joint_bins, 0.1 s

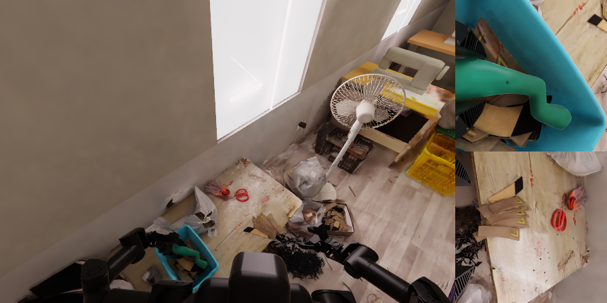R joints 15 -89 19 -119 -65 10 5, 410 -295 234, 57 47 -67, 64 -77 0, 88. L joints -22 82 -58 -93 21 -12 -49, 308 349 142, 2 -56 -83, -100 -2 -1, 51. Camera -62 69 1410, 66 4 -75, 6 -100 0

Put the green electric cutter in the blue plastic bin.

128 128 128 128 128 128 128 237 129 128 129 127 128 128 128 26
